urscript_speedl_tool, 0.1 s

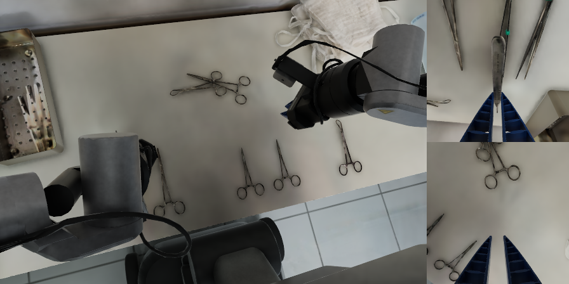R 290 634 203, -16 98 10, 53 0 85, 18. L -69 639 99, -5 96 28, -94 5 -34, 10. Camera 703, 18 97 19, 98 -18 0

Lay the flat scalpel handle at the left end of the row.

speedl(in_tool([0.258, -0.026, 0.065, 0.26, 0.18, -1.26]), a=5) # right
rq_move(197) # right
speedl(in_tool([0.124, 0.211, 0.011, -0.01, -0.01, 0.26]), a=5) # left
rq_move(255) # left
